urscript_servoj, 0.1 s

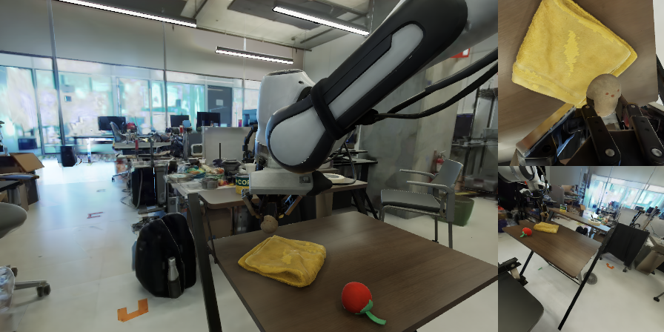R joints 32 62 -14 -69 -3 144 48, 764 271 109, 29 -11 -95, 34 94 0, 31. Camera 275 550 345, 90 -41 -17, -41 -91 2
servoj([0.5544, 1.0850, -0.2509, -1.2116, -0.0529, 2.5059, 0.8412])
rq_move(166)

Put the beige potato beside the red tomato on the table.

servoj([0.5511, 1.0967, -0.2495, -1.1937, -0.0513, 2.4995, 0.8409])
rq_move(255)
